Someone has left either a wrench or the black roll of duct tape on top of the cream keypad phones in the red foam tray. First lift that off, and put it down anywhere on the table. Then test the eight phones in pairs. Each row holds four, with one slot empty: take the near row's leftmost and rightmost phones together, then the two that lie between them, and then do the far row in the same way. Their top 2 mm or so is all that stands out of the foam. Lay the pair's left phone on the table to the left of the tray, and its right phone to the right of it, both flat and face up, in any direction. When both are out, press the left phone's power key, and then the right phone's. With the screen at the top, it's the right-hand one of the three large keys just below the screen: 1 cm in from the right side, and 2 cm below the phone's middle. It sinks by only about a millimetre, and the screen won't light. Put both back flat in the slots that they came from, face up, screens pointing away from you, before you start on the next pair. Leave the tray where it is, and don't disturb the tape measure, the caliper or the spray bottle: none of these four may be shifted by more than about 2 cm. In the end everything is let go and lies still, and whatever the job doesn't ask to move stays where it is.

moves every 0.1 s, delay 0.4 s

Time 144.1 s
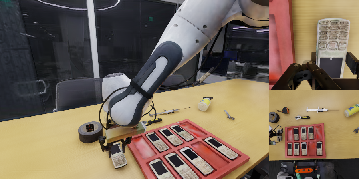C518 R477609368499600501409499458055e563472326

R553505515
R531511506
R515514501
R504510499
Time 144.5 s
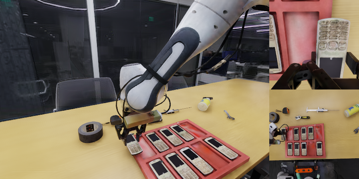C518 R496603377501600500409501459055e572465325

R500506500
R498503502
R498502503
R498502504
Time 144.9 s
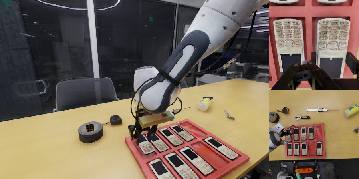C518 R506607379501600499409501459055e576464326

R498502504
R498502503
R498502502
R498501501
R498501501
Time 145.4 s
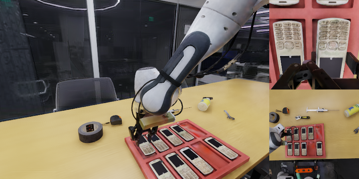C518 R507607379500600500409500459055e576464326

R498500501
R498500502
R499500502
R499500501
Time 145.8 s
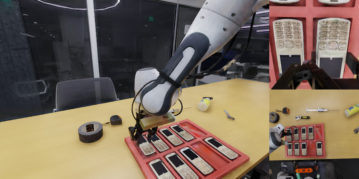C518 R507608379500600500409500458055e576464326

hold
hold
hold
R499502502
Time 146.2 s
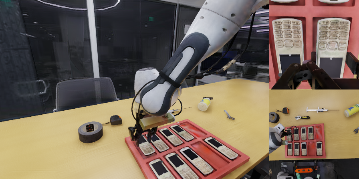C518 R506608380500600500409500458055e575464326

R498504504
R498507503
R499510502
R500510501
R501508500
R501505501
R500502501
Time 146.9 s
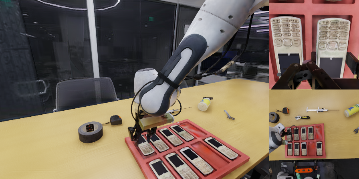C518 R506609380500600500409500458055e575465327

hold
hold
hold
hold
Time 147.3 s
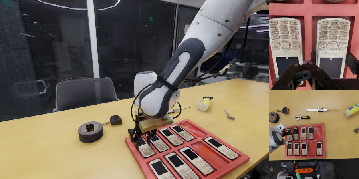C518 R506611380500600499409500458055e574466328

hold
R501500501500500500518
R501499500500500500518
R502491501500500500518
R503482501500500500512
R518476507
R535471513
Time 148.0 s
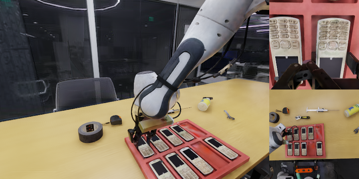C518 R506611380500600500409500458058e574466328

R561475521
R580481524
R588490524498502499500
R588497523498502499500
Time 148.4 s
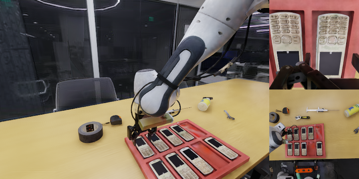C518 R506609383499600501409500458073e575465327

R570506515
R552513508
R528518499
R512521494
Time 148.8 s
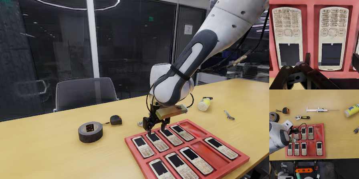C518 R527605394501600501409501458073e584462327

R502517492
R499512493
R500506495
R500502496
